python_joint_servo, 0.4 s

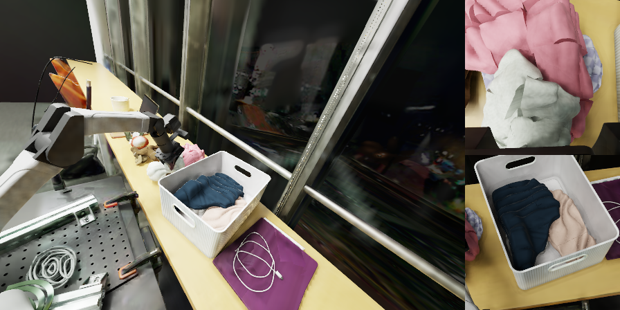R joints 25 139 128 -50 0 1, 497 236 85, 44 21 -88, 42 -91 -1, 38. Camera 300 -398 566, 59 65 -49, 80 -56 21
arm.servo_j([0.441, 2.423, 2.236, -0.880, -0.005, 0.016])
arm.gripper.move(0.038)

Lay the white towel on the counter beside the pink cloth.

arm.servo_j([0.451, 2.427, 2.205, -0.841, 0.013, 0.029])
arm.gripper.move(0.000)
